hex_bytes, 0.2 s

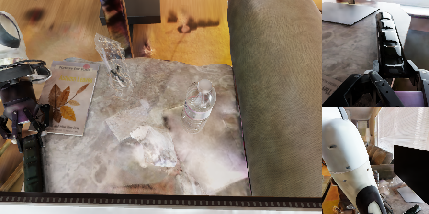R -319 559 182, 30 38 -88, -95 1 -32, 46. Camera 575, 0 89 46, 100 0 0

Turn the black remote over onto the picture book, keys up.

8377FF7DD8048027E9EEB
